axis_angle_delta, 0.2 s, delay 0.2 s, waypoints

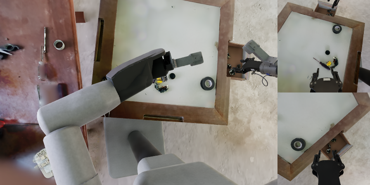R 429 -504 107, 26 0 -96, 60 -78 16, 49. L 422 -83 115, 6 -34 -94, -99 -16 -1, 52. Camera 311 172 849, 3 -18 -98, -10 -98 17

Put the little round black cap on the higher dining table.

right position: -0.1 0.1 -0.1; gripper: 5.0
left position: -0.4 -4.0 -3.0; rotation: 0.07 0.11 -0.99 2.0; gripper: 5.3
